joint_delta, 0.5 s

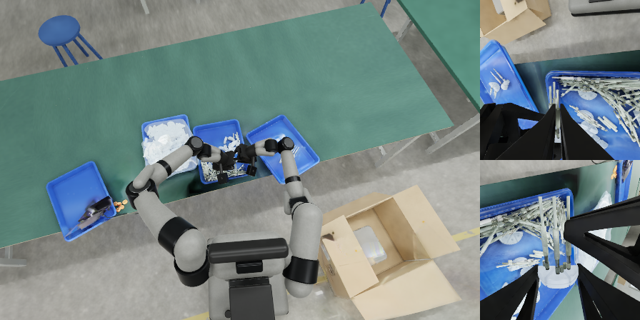R joints -12 6 -3 -82 -56 -86 -65, 450 21 124, -1 77 -64, -1 64 77, 39. L joints -62 36 -75 -83 -41 -47 -33, 404 32 138, -7 -44 -90, -2 90 -44, 5. Camera -49 16 1284, 39 -2 -92, -7 -100 -1

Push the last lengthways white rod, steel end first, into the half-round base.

R488533464490465530573461 L466539492468531493489512
